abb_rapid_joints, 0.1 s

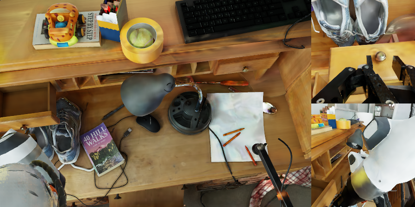R joints 9 14 23 -131 -95 163 117, 496 339 225, 59 12 -80, -7 99 9, 38. Camera 244 -69 1115, 36 -1 -93, -4 -100 0
MoveAbsJ [9.4,14.2,22.9,-131.4,-95.4,163.4,117.2], vmax, fine, tool0;
g_MoveTo 38.5;

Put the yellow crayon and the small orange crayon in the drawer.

MoveAbsJ [6.3,2.6,21.9,-141.1,-85.9,166.8,109.9], vmax, fine, tool0;
g_MoveTo 42.7;
